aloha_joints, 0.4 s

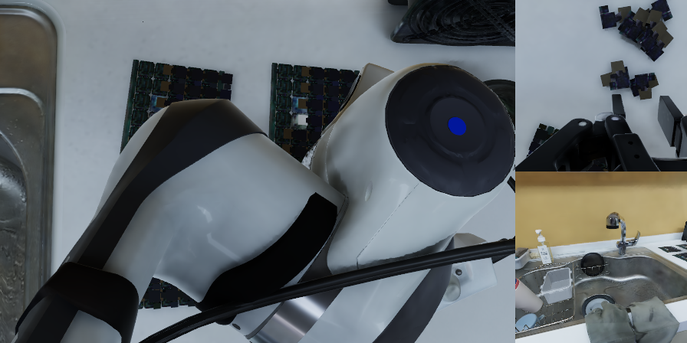R joints -22 27 -11 -104 9 132 -58, 560 -341 42, 3 1 -100, -33 94 0, 32. Camera 453 -208 699, 23 -13 -97, -3 -99 12
[-0.384, 0.464, -0.187, -1.808, 0.159, 2.295, -1.005, 0.36]

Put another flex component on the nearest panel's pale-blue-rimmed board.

[-0.407, 0.508, -0.170, -1.752, 0.121, 2.259, -1.143, 0.36]
